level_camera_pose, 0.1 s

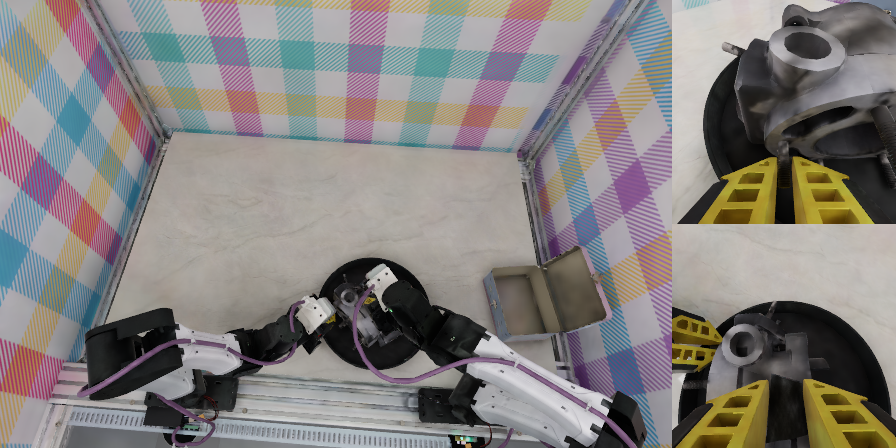R 98 842 280, -40 71 58, 79 -6 61, 21. L -4 932 271, 70 46 55, 62 0 -79, 8. Camera 1000, 1 88 48, 100 -1 0
R525710320460571558579494561021 L499733318570546555562500421008

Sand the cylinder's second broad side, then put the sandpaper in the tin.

R525711320459571558578495562016 L499733318570546555562500421003
